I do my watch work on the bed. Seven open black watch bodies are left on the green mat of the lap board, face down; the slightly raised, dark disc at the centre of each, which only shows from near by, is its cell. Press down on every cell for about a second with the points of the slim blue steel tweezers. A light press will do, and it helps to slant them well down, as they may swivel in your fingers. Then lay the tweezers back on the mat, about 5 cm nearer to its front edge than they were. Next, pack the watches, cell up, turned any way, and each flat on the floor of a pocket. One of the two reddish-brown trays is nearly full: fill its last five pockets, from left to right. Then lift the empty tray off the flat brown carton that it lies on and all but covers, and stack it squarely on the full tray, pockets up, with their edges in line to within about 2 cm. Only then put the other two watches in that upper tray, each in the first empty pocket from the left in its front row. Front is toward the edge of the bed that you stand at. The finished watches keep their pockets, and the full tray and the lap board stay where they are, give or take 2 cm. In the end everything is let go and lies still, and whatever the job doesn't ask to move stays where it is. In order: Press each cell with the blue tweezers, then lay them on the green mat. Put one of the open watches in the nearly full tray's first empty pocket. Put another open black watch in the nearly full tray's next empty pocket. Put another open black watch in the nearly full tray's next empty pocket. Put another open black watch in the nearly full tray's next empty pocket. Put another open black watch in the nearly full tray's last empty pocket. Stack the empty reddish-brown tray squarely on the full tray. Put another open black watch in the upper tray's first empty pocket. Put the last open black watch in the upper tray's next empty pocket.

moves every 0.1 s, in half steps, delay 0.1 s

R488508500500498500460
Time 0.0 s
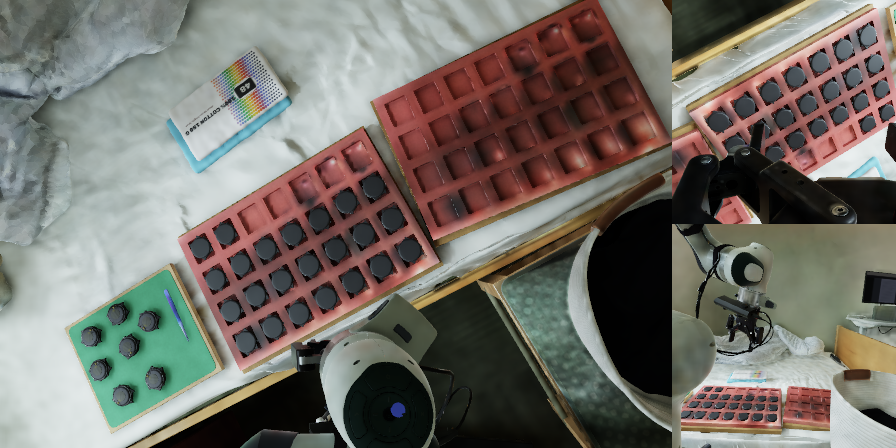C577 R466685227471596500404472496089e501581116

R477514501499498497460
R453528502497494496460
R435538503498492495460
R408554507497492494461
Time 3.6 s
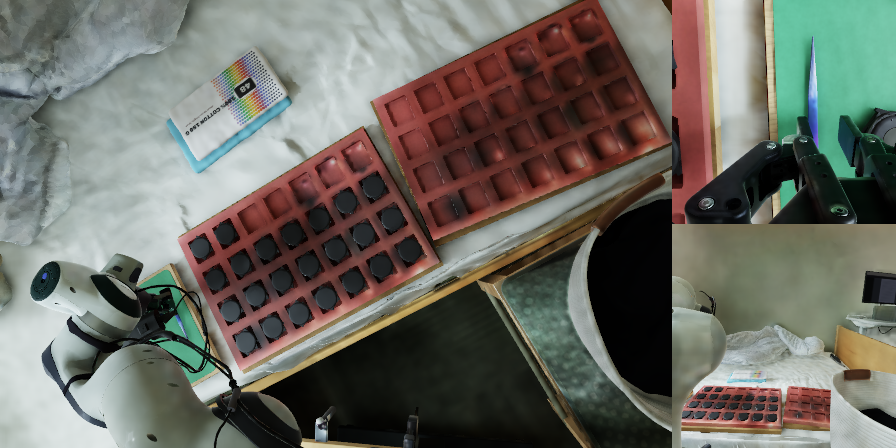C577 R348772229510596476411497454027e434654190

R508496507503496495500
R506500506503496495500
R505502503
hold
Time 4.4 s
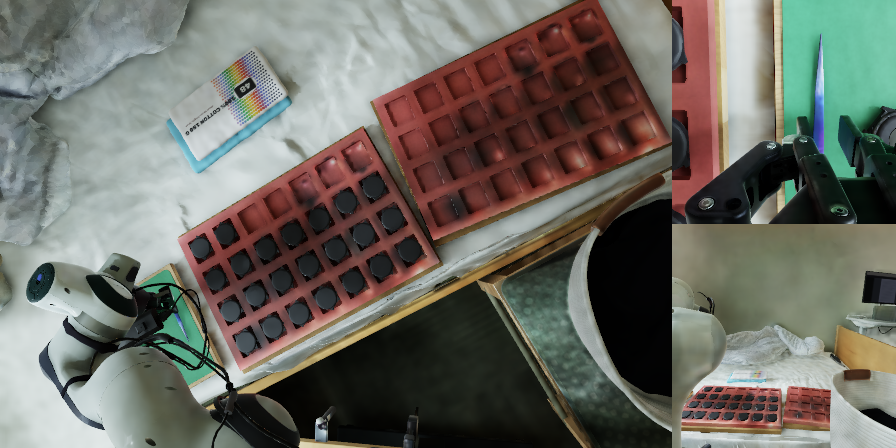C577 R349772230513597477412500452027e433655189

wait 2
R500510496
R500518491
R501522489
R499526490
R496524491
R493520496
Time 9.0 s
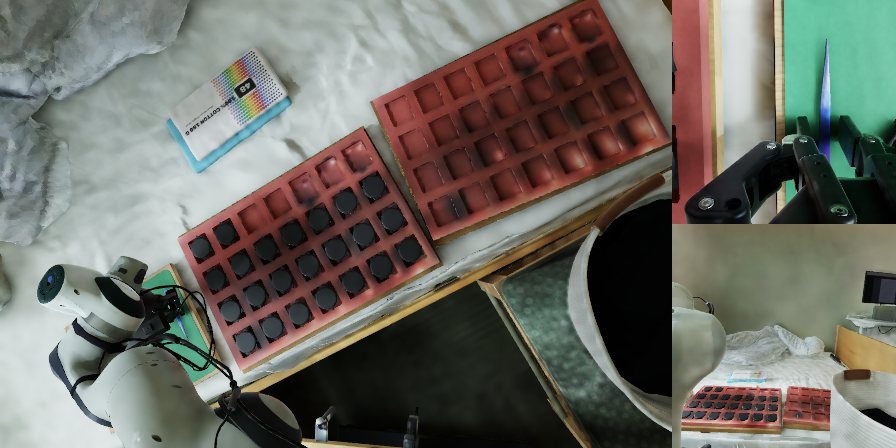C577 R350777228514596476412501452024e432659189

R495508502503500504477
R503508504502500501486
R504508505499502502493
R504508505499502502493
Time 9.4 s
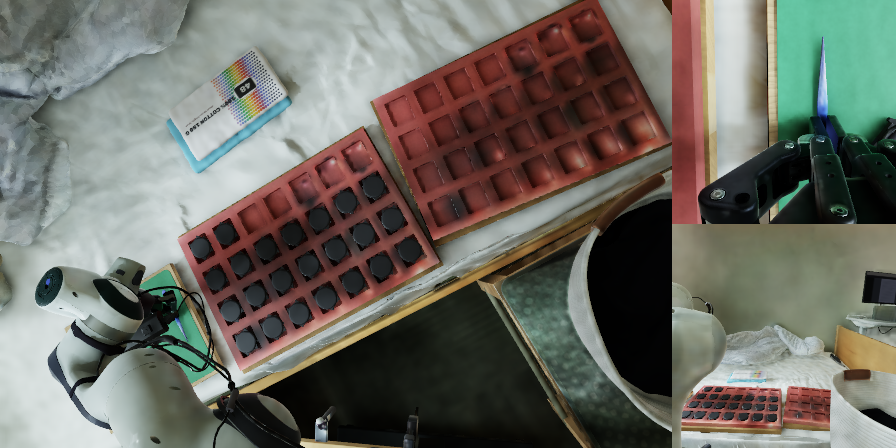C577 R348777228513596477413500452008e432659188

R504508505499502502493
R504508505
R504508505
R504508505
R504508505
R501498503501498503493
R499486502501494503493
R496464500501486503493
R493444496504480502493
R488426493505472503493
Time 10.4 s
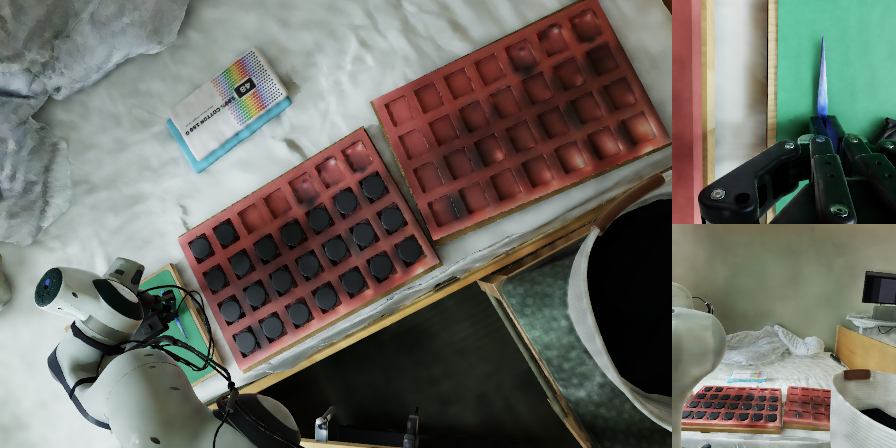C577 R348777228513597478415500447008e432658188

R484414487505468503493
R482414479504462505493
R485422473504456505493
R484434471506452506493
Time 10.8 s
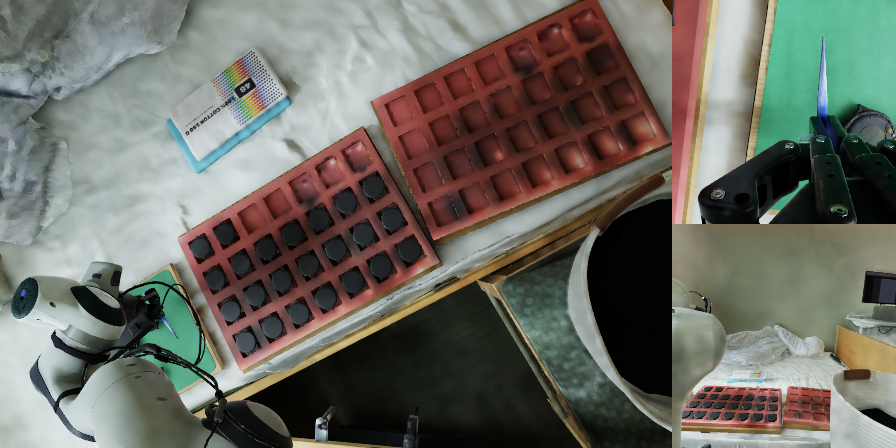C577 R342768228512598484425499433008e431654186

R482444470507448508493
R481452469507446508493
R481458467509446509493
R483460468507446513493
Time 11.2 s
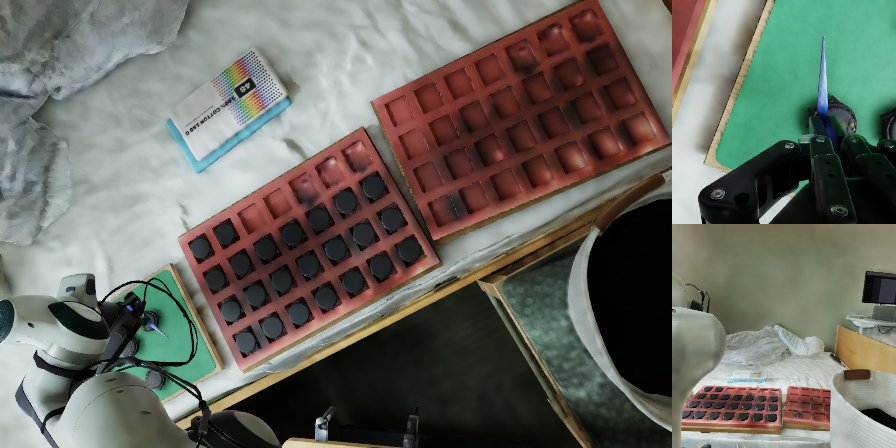C577 R336764225510599492445499416008e430649184

R483462468507448515493
R489460469506448519493
R493458471506450522493
R498454470505452523493
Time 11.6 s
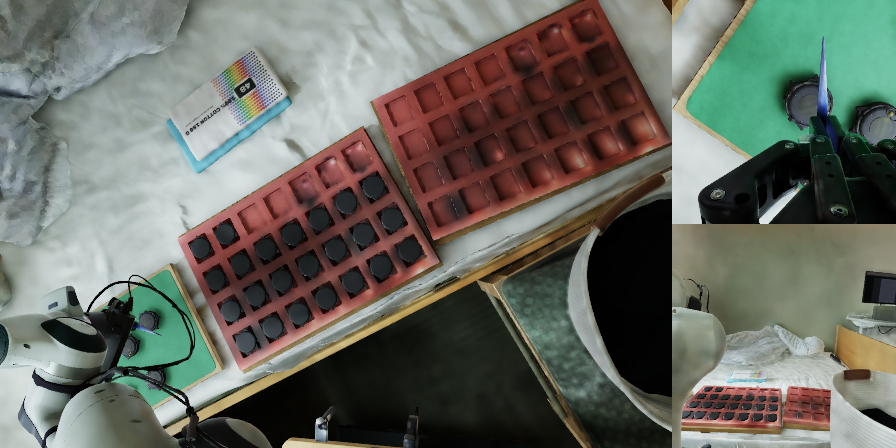C577 R330762223501600499468499405008e430645184

R503452470504452525493
R509450471503454529493
R512450470501454532493
R515448472500458534493
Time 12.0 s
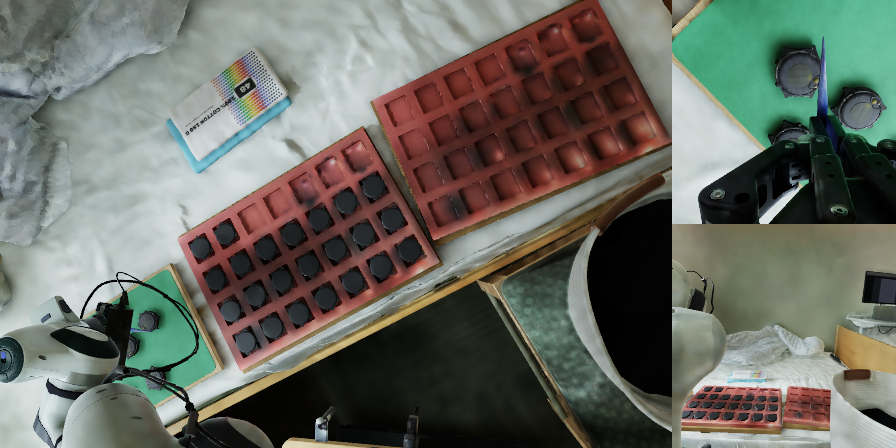C577 R326759221485599501491500400008e434639186

R518448471499458536493
R520448472495462538493
R521448475494464540493
R521448477493466542493
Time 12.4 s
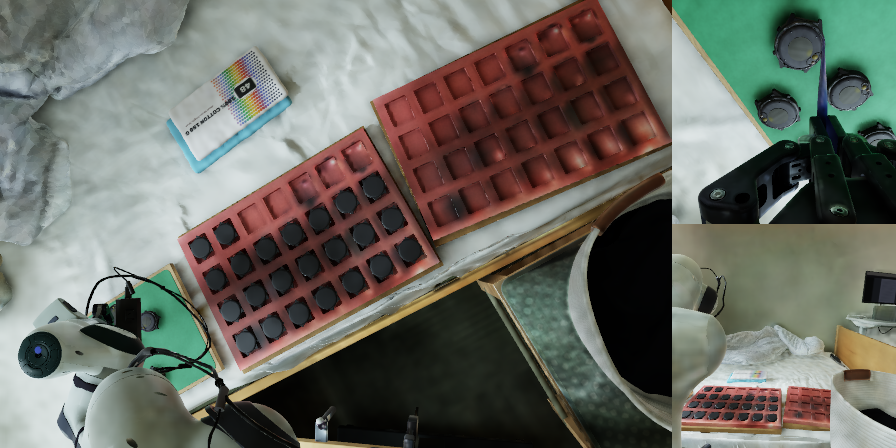C577 R324756220466594495510499401008e442636194

R519448481492468544493
R514452483490470547493
R510456485488472551493
R506460489486476554493
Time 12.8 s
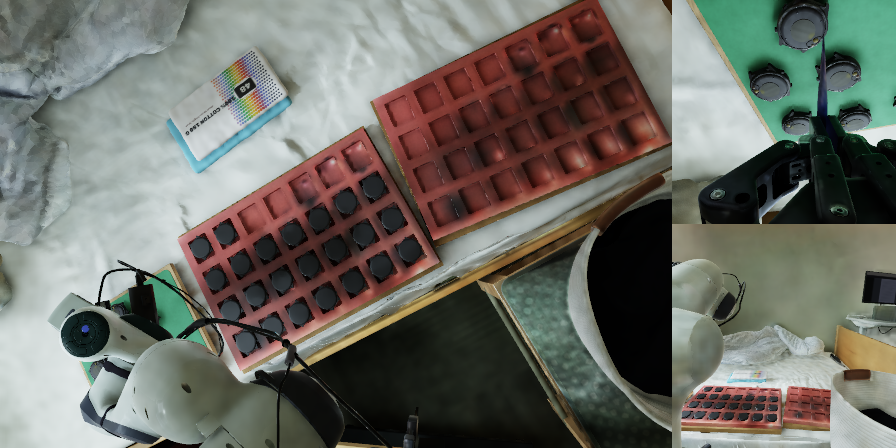C577 R327751220449585486525499403008e454639204

R503460495484478555493
R499460497483482557493
R496460503482486558493
R494464503482488554493
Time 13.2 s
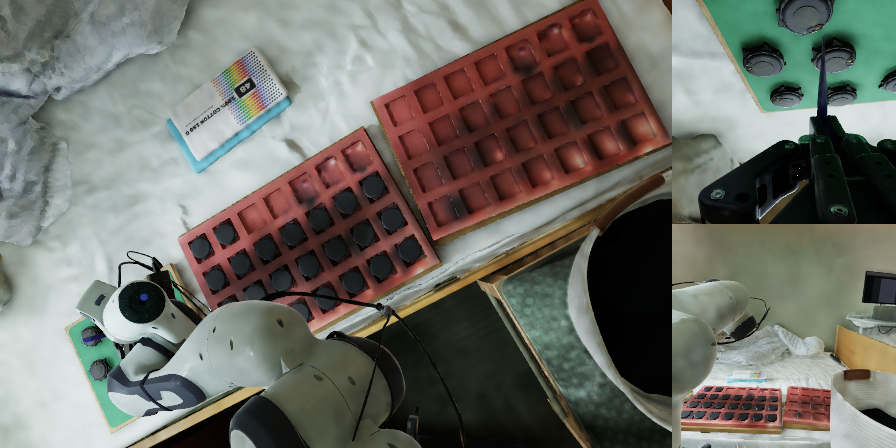C577 R329750221433569474535498406008e469654214

R492466502483488552493
R490474501485490544493
R488478505488490539493e548600496
R487486507491492529493e524568493
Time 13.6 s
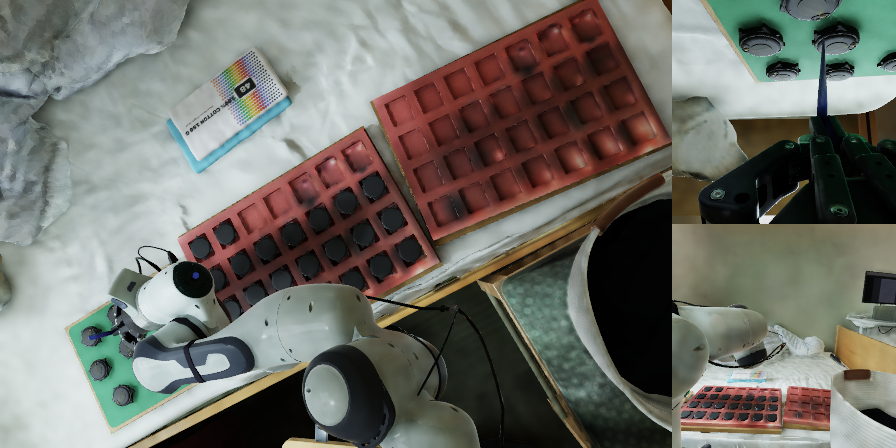C577 R330752222422552466539499408008e480672217

R488492505493492521493
R487490502496494516493
R488488500497494510493
R490478501498496508493e492488502
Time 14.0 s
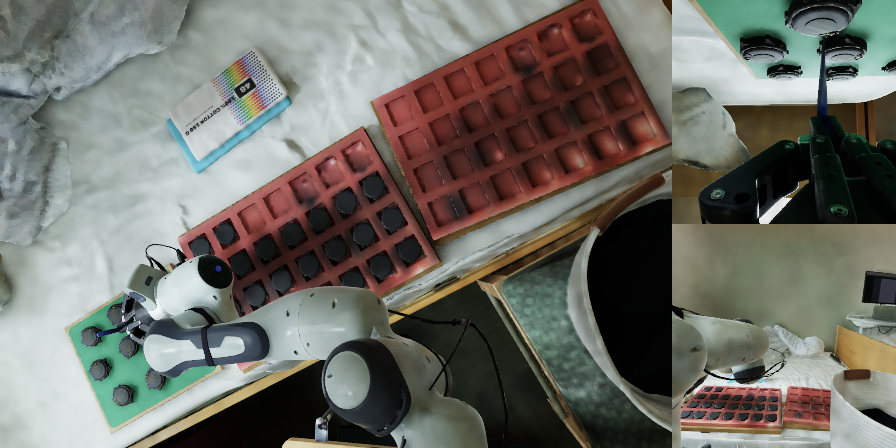C577 R329757222418546464540499408007e482681216

R490470501499496506493e493476505
R492466502500494504493
R493466501501494503493
R491466500502494501493
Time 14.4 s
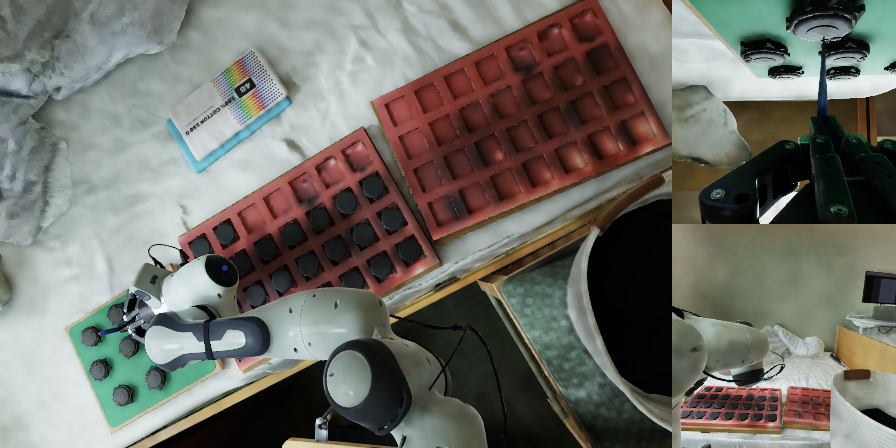C577 R329758222417543464539499408007e482683215

R491466500502494501493
R494470499503494499493
R497476501
R504484502
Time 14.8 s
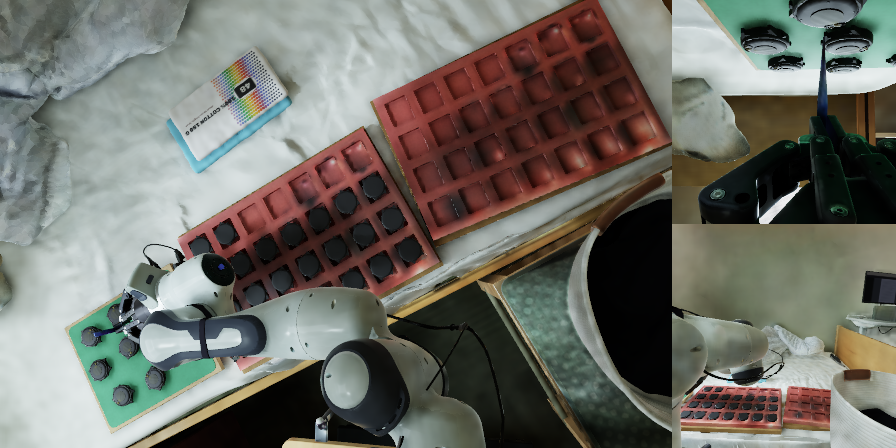C577 R327754222417542463541500409007e481681215

R506494501
R507502499
R507508495
R506510494
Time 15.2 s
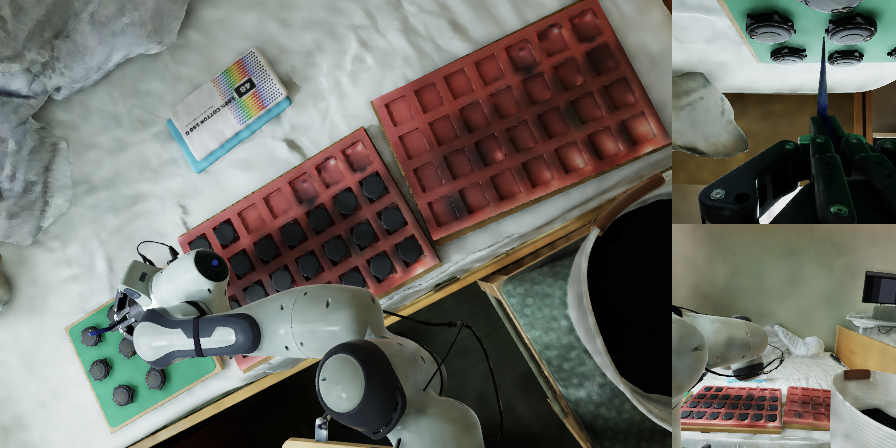C577 R327753223418543462542501409007e481679216

R506508494
R502502496
hold
R500496500
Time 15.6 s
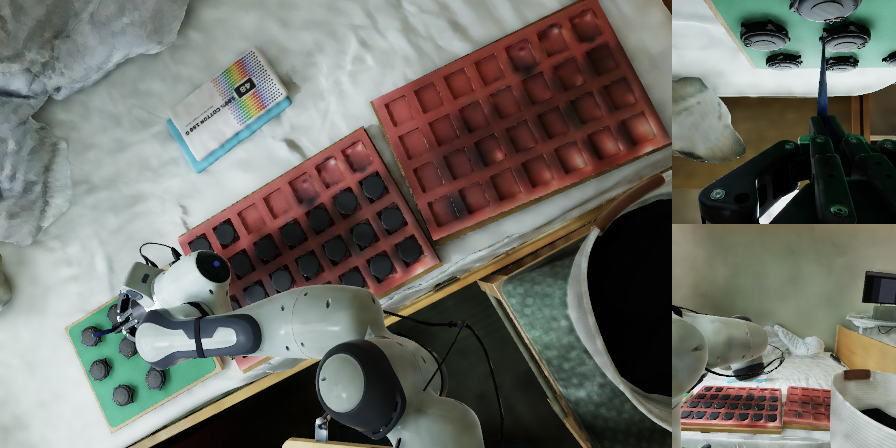C577 R328754222419544462543500410007e481679216

R501496503
R501496503
R501496503
R501496503
R499496502
R499496502
R497496501
R497498501
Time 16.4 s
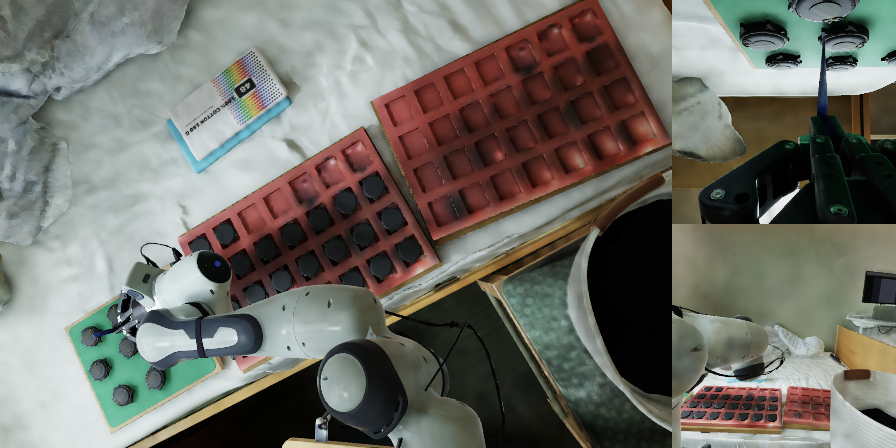C577 R328754222418544462542500409007e481679216

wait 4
R502504501
R502510501
R504514502
R505518503e493492501
R505522503e490490501
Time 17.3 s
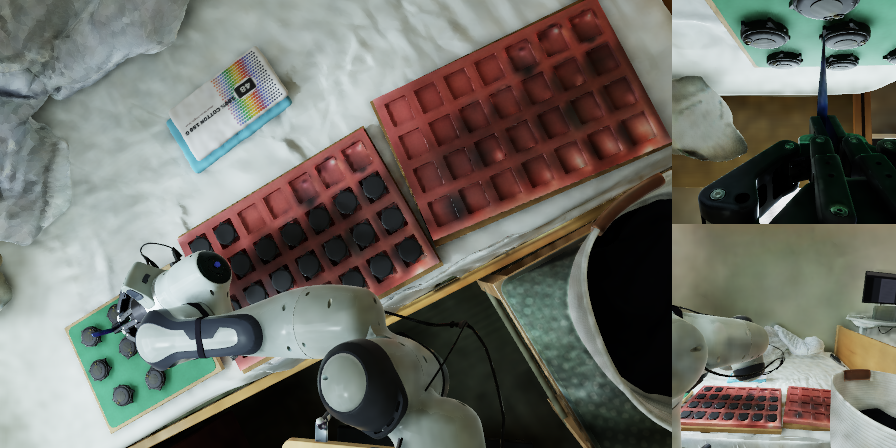C577 R328754222418543462542499409007e481679216

R507526504
R507526504
R504524505
R504524505e481480501
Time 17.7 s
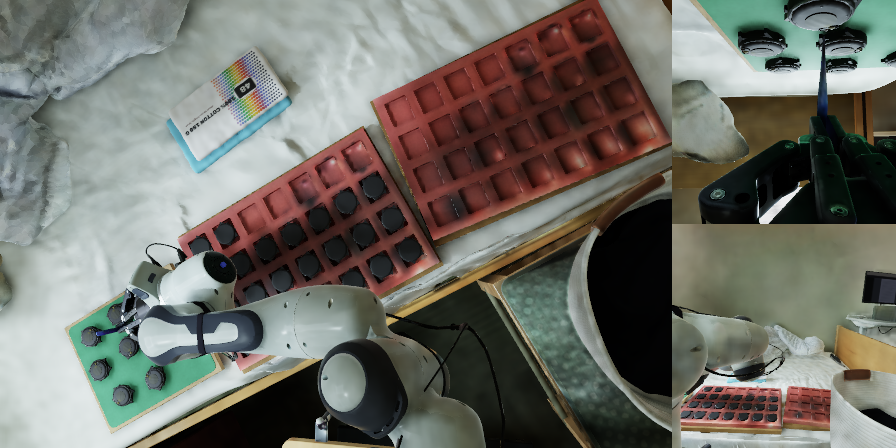C577 R329756222418542462541498409007e481679216

R503524506e479478500
R503522506504498500493
R499516506507496499493
R497512505507496499493
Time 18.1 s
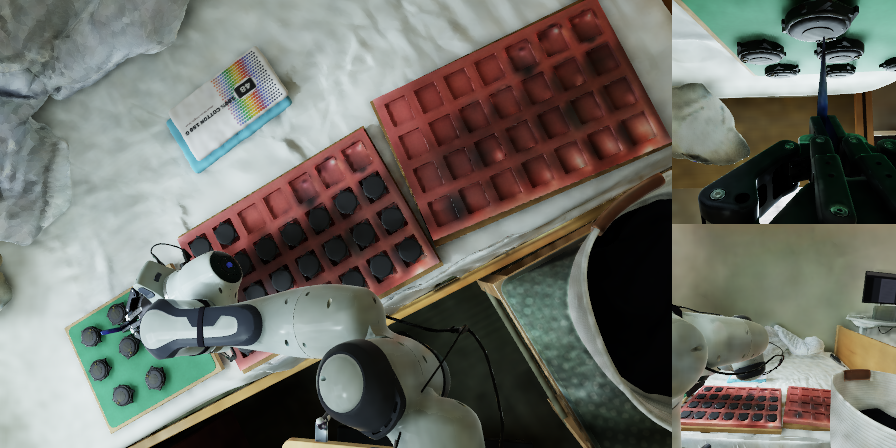C577 R330757222417541462540497408007e481678216

R495512504508496498493
R496512503505496498493
R496512503505496498493
R496510503505496498493
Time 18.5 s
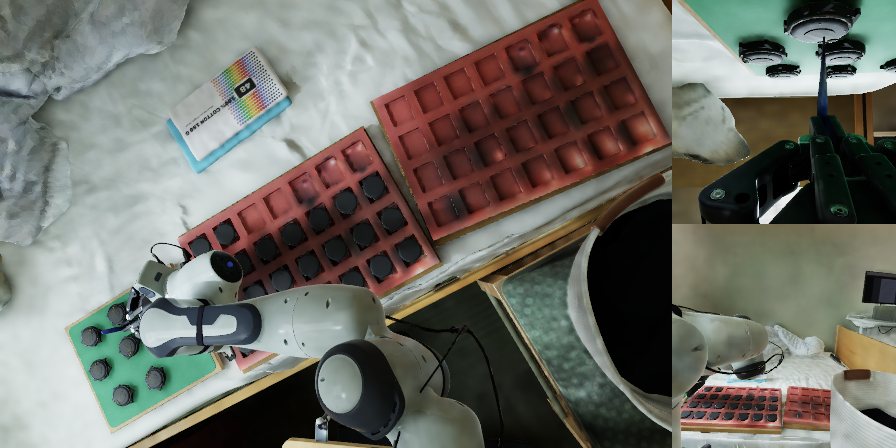C577 R330758223417541462541498409007e481677216

R496510503
R499510502
R501510503
R504510502
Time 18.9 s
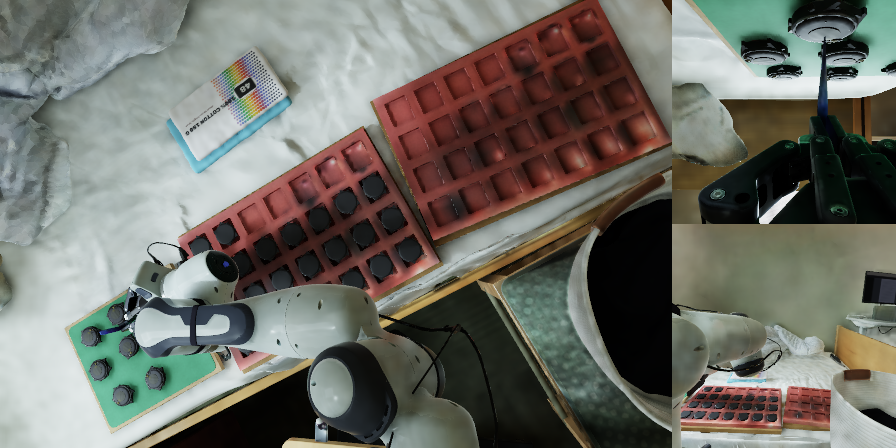C577 R329758223418543462542500409007e479676216

R504510502
R504508502
R504508502
R504508502
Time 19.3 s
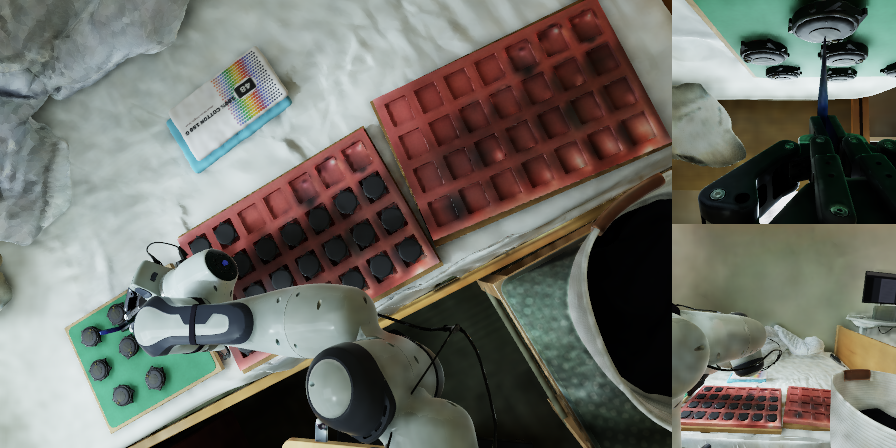C577 R329758223418543462542500409007e478675216

R504508502
R504508502
R504508502
R500498500
R498488499
R493474496
R489462494e491460504
R479454484e482454504
R471450473
R460456453502500496493
R452464437
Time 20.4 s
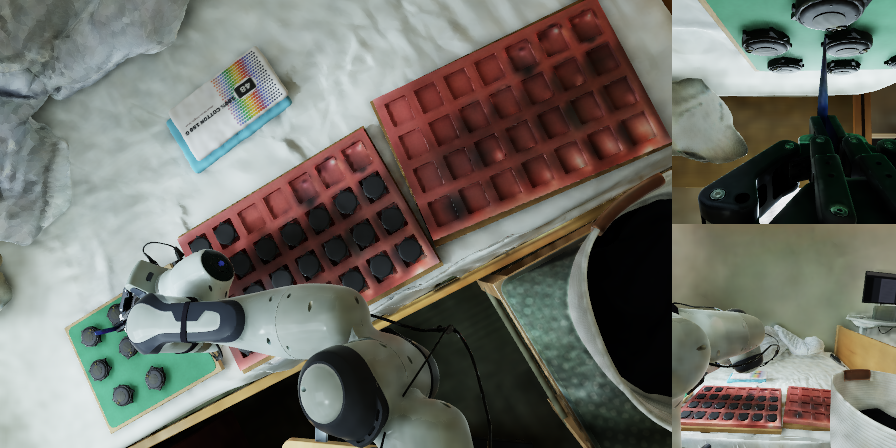C577 R326755222418543462542500409008e475673216

R451474428
R453478424
R460482435497504496493e460476490
R468482446496504495493e466476491
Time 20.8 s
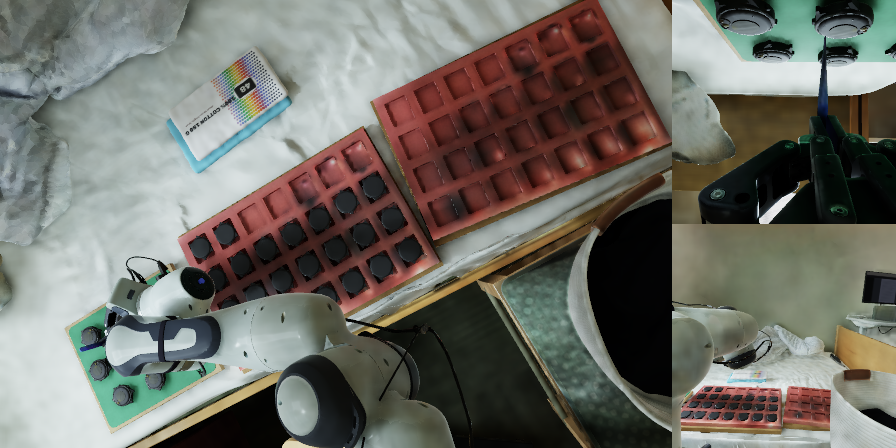C577 R319754212419544462543501410008e469671214

R480490462
R488496475
R496494486
R498490492
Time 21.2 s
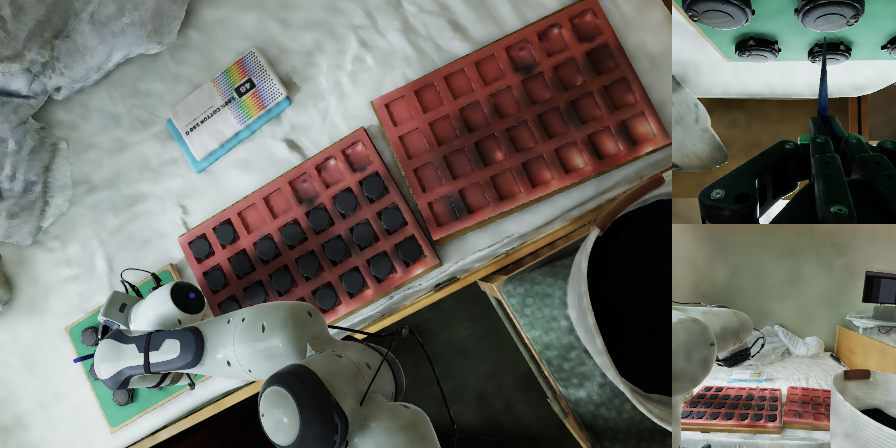C577 R317756209419546462543501410008e465671213

R498484492
R495480488
R494480485
R495480484
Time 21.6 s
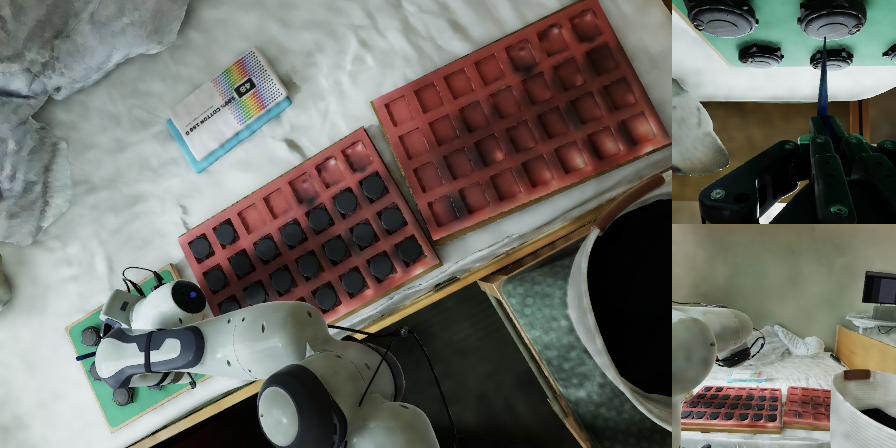C577 R317757209419546463542501409008e465671213

R494480485
R498482487
R500486491
R503492495
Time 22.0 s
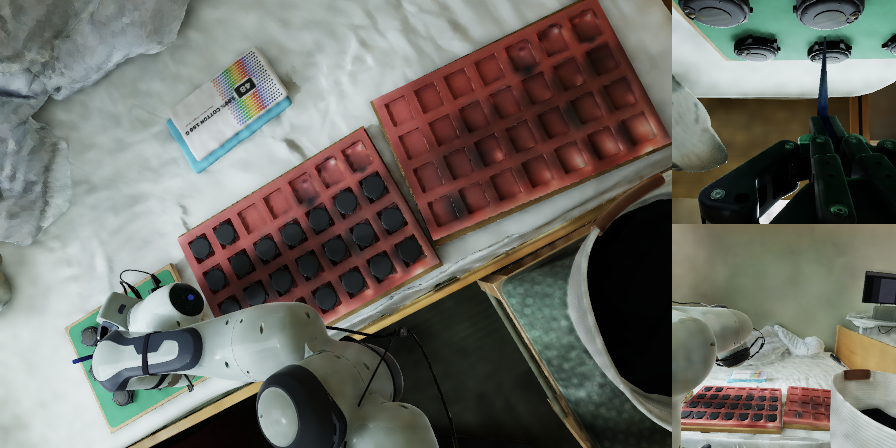C577 R316755208419545463542500409008e465670213

R504494500
R505496503
R506496506
R505498503
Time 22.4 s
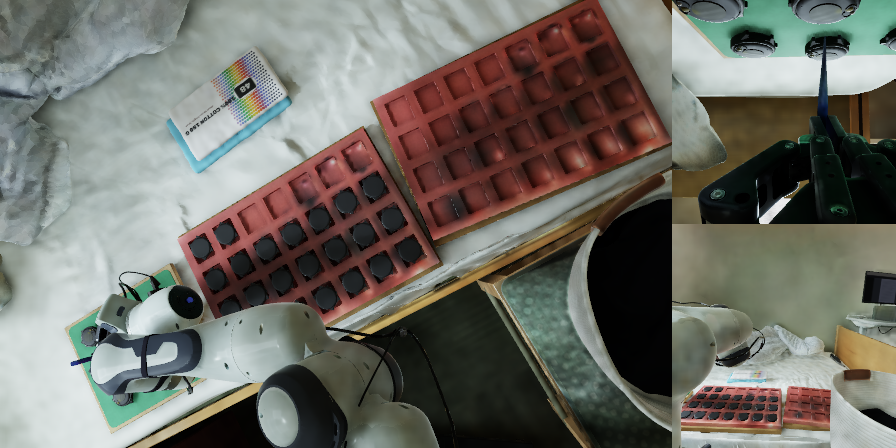C577 R316754207419545463542500409008e465670213

hold
hold
hold
hold
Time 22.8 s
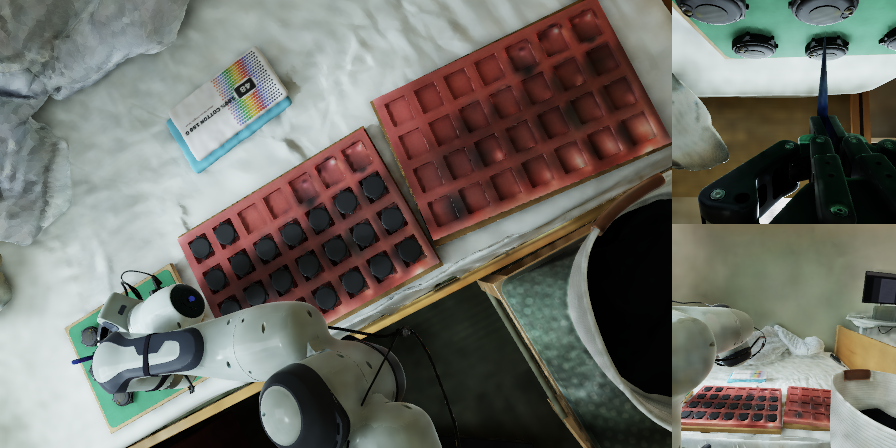C577 R317754208419545463541499409008e466670213

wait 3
R499506502
R501510503
R503514504
R504520505
R504524505
R506526506
R505528507e493508496
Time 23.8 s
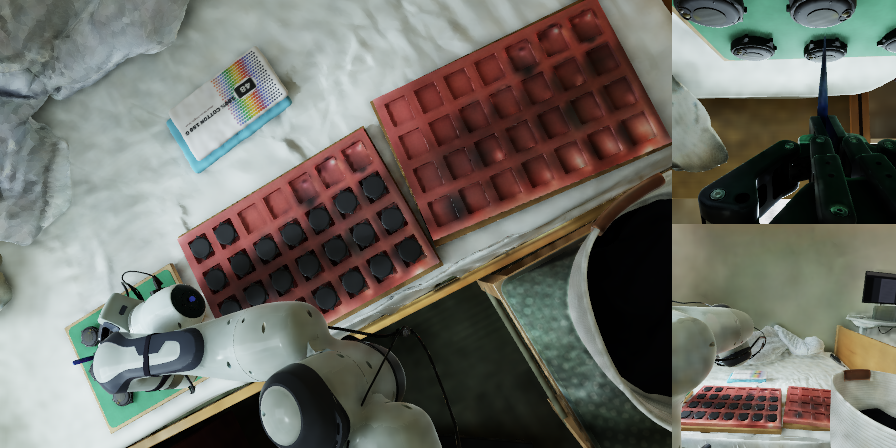C577 R317755208419546463541499409008e466670213

R505530507e491508495
R502526505
R498520504
R496514503503496504493
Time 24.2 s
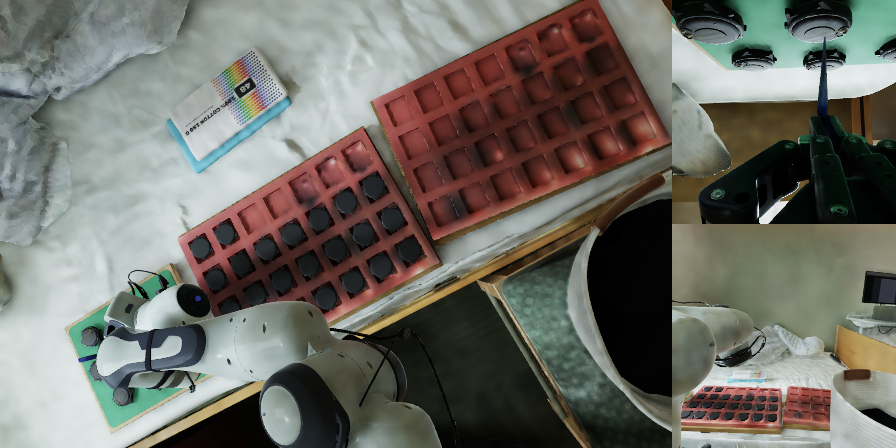C577 R318757208419545463540498408008e466670213

R495512502504496505493
R495512502503496504493
R495512502
R494510499
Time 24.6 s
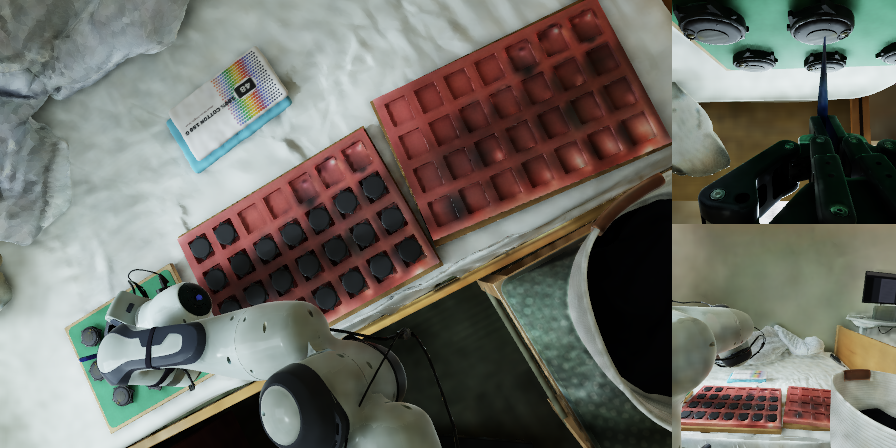C577 R318758209419545463541499409008e466670213

R494508499
R496508500
R498508499
R498508499
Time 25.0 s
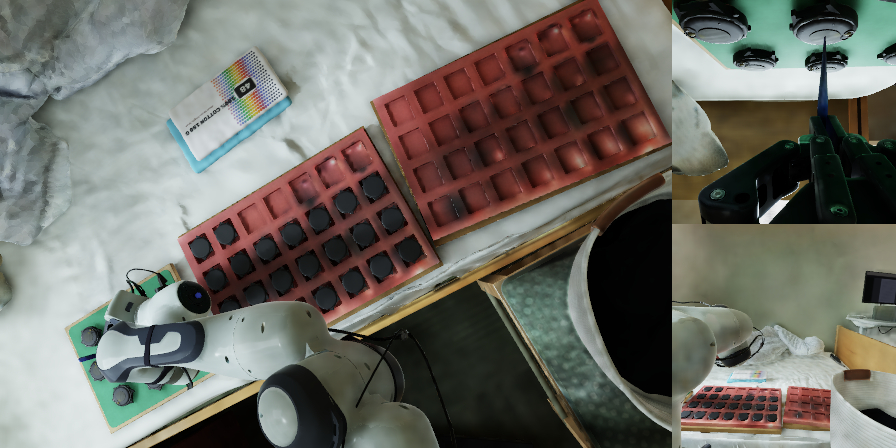C577 R318758209419545462542500409008e465670213

R500508500
R496498498
R493486496
R490472497
R486458497
R481454510
R478452527e481456497
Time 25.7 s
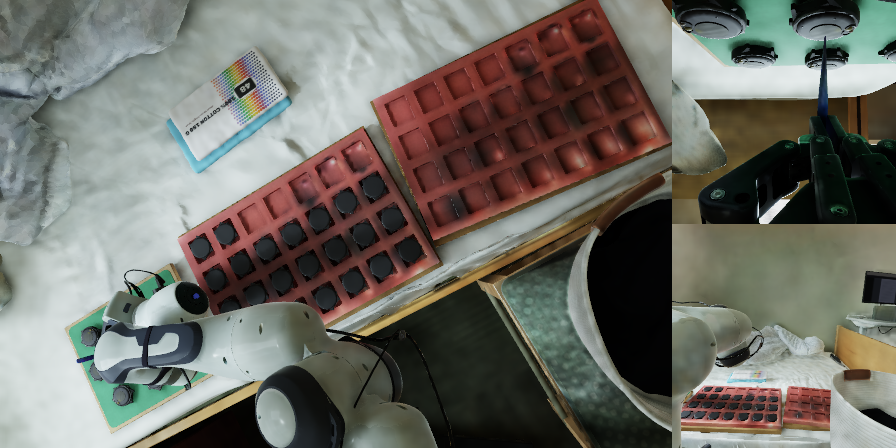C577 R316756208419544462542500409008e464670212

R477460551501504498493e473458492
R474466568
R474474577
R473480583
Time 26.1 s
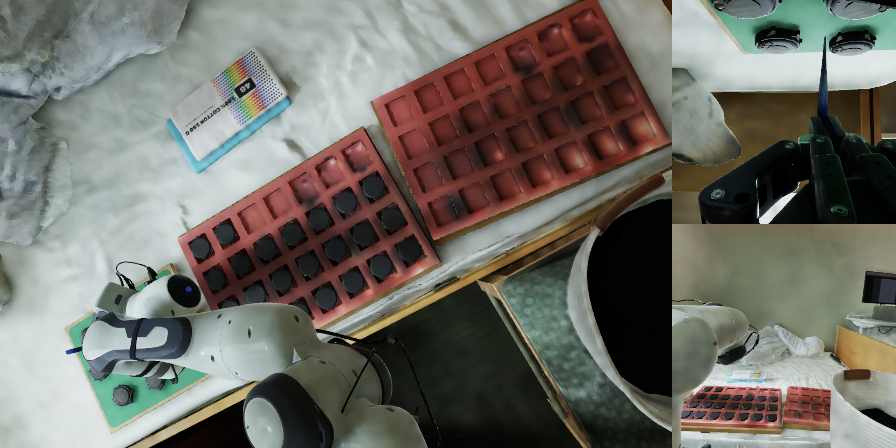C577 R312753215417543464540501409008e460669210

R476486573500502496493
R479490564498502495493
R486500542497502494493
R490510526497502494493e471496482
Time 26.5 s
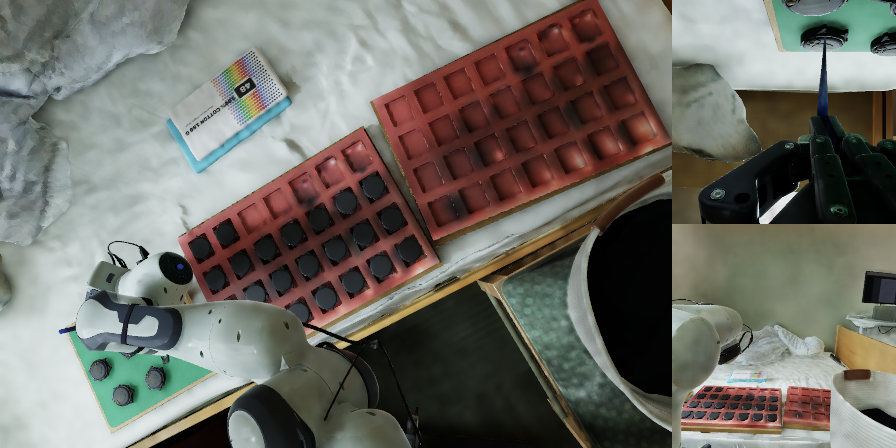C577 R308753225417543465541503409008e455669208

R497512514495502493493e479494489
R501508507496502495493
R502498505
R506494506
